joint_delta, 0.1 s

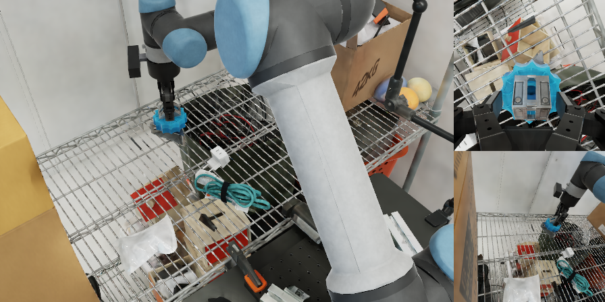R joints -191 -43 77 -123 -90 -70, 747 -8 97, -1 0 -100, 85 -52 -1, 60. Camera -61 483 897, 53 -45 -72, -65 -76 0

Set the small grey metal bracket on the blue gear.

R500462499535498500525
